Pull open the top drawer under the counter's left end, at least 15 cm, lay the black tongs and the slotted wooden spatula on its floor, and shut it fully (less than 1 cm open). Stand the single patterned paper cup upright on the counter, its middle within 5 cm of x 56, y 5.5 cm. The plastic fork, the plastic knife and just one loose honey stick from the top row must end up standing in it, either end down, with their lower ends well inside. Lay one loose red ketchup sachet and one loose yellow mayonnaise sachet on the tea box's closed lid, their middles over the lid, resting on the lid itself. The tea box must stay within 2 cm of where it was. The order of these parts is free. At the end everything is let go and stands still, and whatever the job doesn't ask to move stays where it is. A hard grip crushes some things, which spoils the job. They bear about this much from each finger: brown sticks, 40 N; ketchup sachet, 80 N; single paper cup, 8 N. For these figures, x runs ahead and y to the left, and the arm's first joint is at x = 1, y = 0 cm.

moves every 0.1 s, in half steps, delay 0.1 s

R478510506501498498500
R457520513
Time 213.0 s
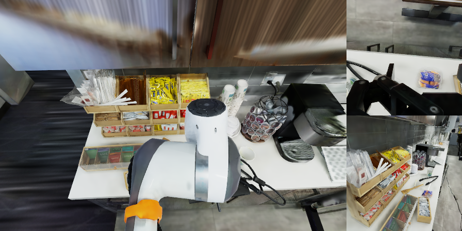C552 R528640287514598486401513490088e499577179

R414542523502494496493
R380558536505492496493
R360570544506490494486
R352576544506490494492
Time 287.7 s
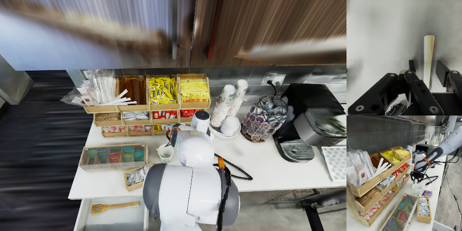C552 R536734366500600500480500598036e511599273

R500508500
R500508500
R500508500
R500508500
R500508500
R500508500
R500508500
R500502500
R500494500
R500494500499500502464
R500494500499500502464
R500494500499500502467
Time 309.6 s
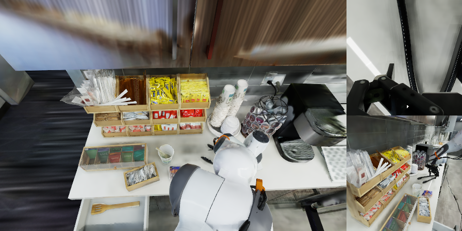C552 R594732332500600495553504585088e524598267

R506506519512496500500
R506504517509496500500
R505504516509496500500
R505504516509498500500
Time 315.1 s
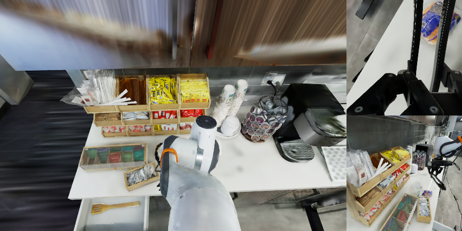C552 R521692322500600496434503575039e504571220

R331464471510408503490
R332470469510406503490
R332472469510406503490
R331476466509406505490
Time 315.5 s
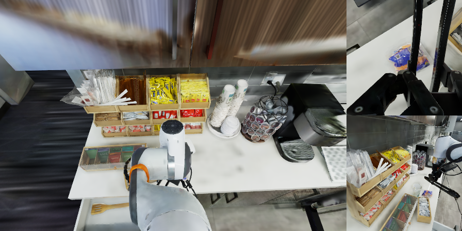C552 R495691316502600496407503537039e502570213

R328478465509406505490
R327482462508404507490
R325486461507404508490
R326492459507402508490
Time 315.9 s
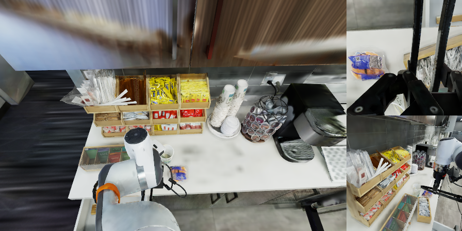C552 R469692308504600496401503490039e501570210

R329498458508400511490
R331508455508398511490
R332516453507396513490
R334528450505392512490
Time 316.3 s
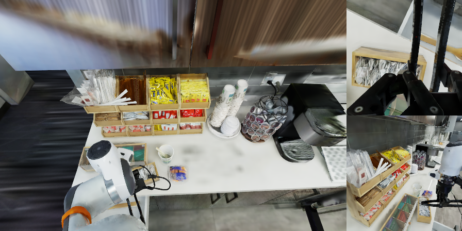C552 R449693298505600497415502447039e500570210

R335536448505390512490
R339542444504390514490
R340546442502390513490
R354558447502398513490
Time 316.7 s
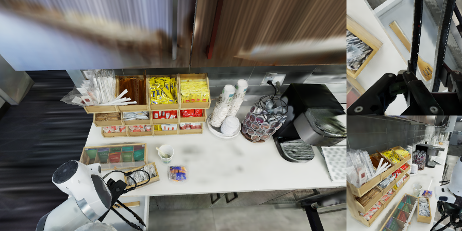C552 R429700285505600498456501410039e495570214

R365570455502408513490
R394586481502434513490
R418596503503456511490
R440600522503476511490
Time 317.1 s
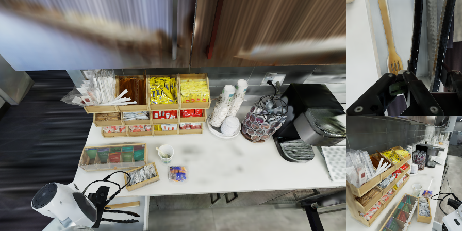C552 R415712274505600498496498400039e486572221

R451600530503486511490
R455596532505492512490
R457592536505496512490
R457582536505500512490
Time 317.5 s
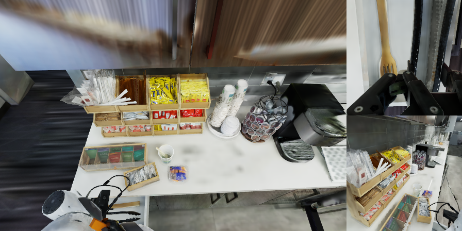C552 R414730272505600498506497400039e476577233

R456574535505502512490
R456566535505504512490
R454560534507504513490
R455558532508502511490
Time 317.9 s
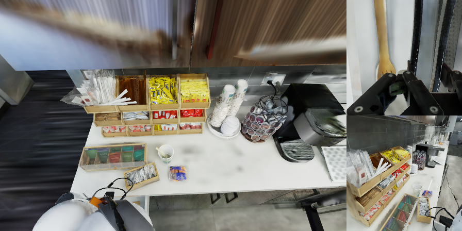C552 R414742273505600497505497400039e468583242

R453558531508502511490
R454558530508502511490
R453560531507504513490
R455560532507504513490
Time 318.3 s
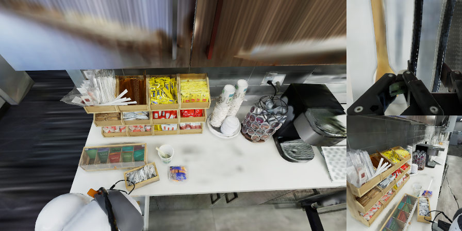C552 R414751273505600497506497400039e462589247

R455562532507502513490
R458560531508502511490
R456558530508502511490
R456558530506502510490
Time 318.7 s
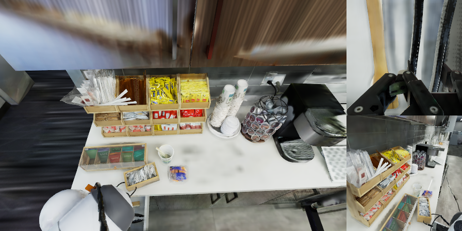C552 R414761273505600497505497400039e456595251

R458558531505502512490
R458550531507502513490
R459544530507502513490
R459534525507502513490
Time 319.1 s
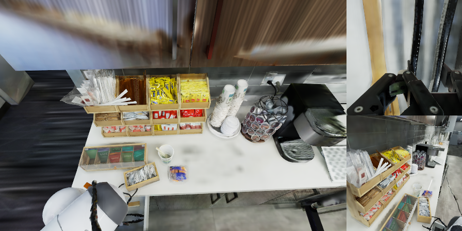C552 R414768274505600497505497400039e452601254

R459524521506502510490
R459514516506502510490
R459508516506502510490
R461502517505502512490
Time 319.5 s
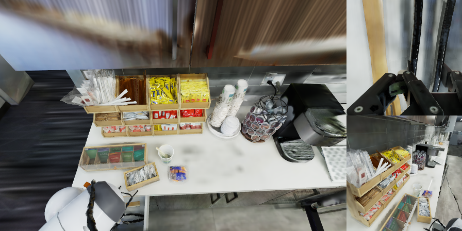C552 R413772275505600498505497400039e449604255

R461500517505502512490
R462500516505502512490
R462500516505502512490
R466498516504502509490
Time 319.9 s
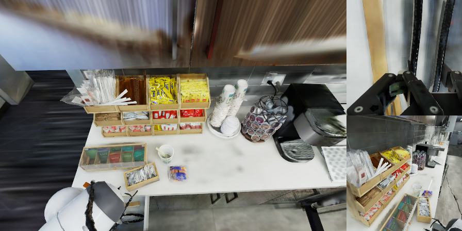C552 R412772275503600498505498400039e449605255

R476498514503502506490
R484496512
R494496506
hold
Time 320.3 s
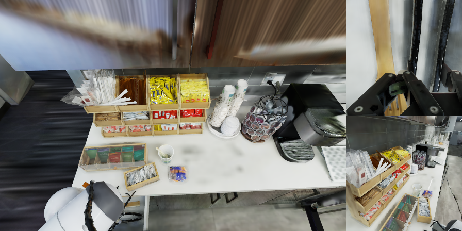C552 R408772277500600500504500400039e448606255

hold
R503498499
R503498499
R503498499
R503498499
R503498499
R503498499
R503498499
R503498499
R503498499500500500540
R503498499500500500540
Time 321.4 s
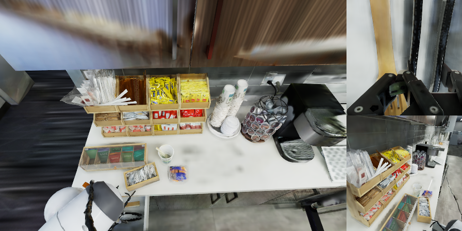C552 R408772277500600500504500400039e448606255

R503498499500500500540
R503498499500500500535
R503498499500500500525
R503498499500500500515
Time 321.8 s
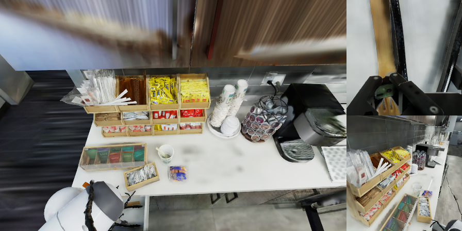C552 R408772277500600500504500400071e448606255

R503498499500500500506
hold
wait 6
R500486500
R500474500
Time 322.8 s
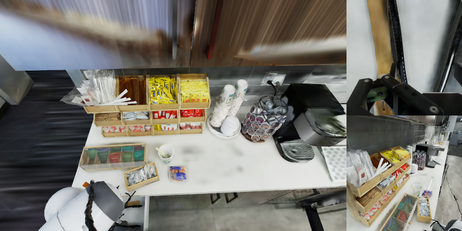C552 R409772277500600500504500400082e448605255

R500452500
R501434498
R502404496
R507380492
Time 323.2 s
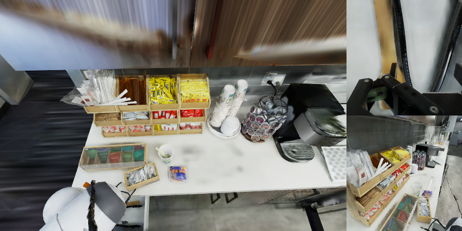C552 R408765278498600501504501400082e453599253

R509358491498498495500
R512344491498498495500
R518346471500498491490
R522354453503498490490
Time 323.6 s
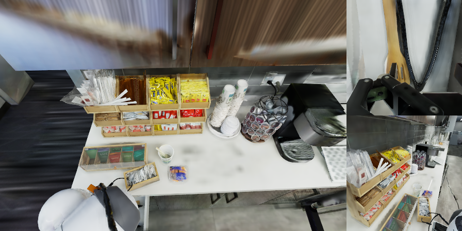C552 R407748278498600502503502400081e462589247

R531402405510498485467
R538448365518500480476
R541488333522504476460
R542508324526506473463
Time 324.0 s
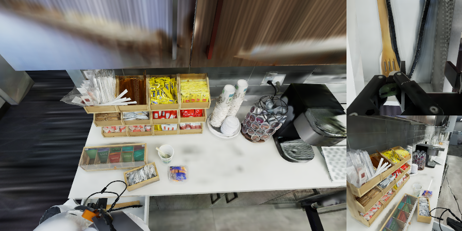C552 R410734266504600508504508400053e471578234

R538526343529506472460
R533538365531506473462
R520564410529506477472
R509590443525506480482
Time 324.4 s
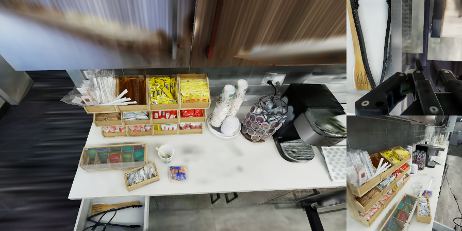C552 R417738239517596524504523403007e467578225

R499612472521506479493
R489628491518506480500
R484624505514506483500
R483616511512504486500
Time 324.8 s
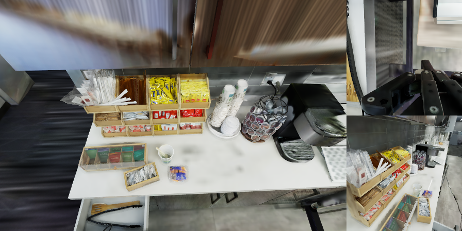C552 R419749235523593530504530405000e456584225

R482596520510502490500
R482576524508500493500
R480552528506500494500
R479532530
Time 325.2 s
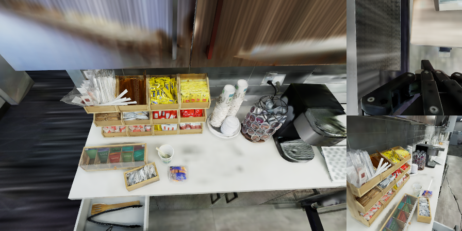C552 R419761237527591533504533406000e444594228

R481520531
R483514532
R484514533
R486514533
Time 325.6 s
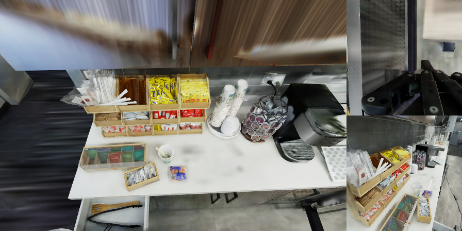C552 R418762240527590533503534406000e443595229

R486514547
R485512560
R485510581504498497500
R484510596505498496500
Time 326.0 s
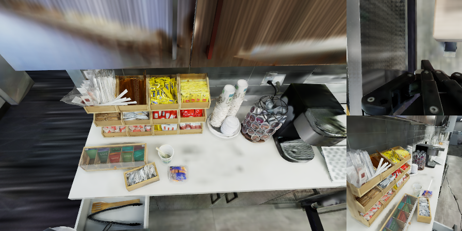C552 R418762243527590533503534406000e443596230

R482510616512498495500
R481510629517498494500
R482510636523498492500
R482508641528498490500
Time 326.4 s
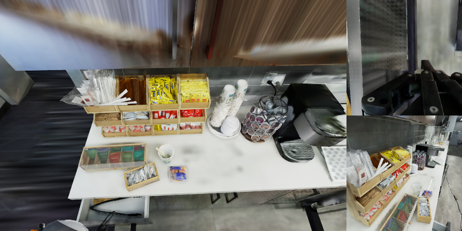C552 R417762257527589538502539408000e443597233

R481508642531500490500
R481508642533500491500
R481508634530502491500
R481508622525502491500
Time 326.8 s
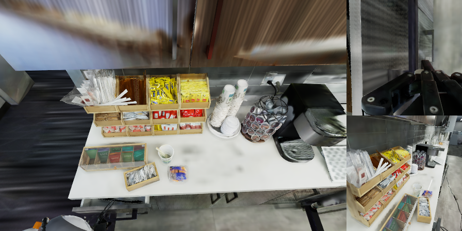C552 R417762274529583547503548413000e441599235

R482508600520502493500
R483508580515500494500
R483508564510498494500
R485508556507498495500
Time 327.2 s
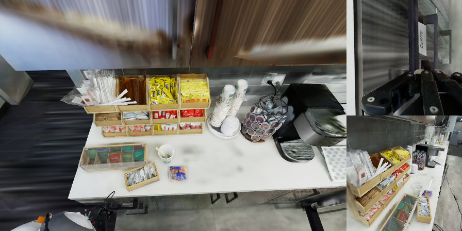C552 R416762284530580551502553415000e440602237

R486508547507498495500
R485508544507498495500
R486508538506498494500
R486508533506498494500
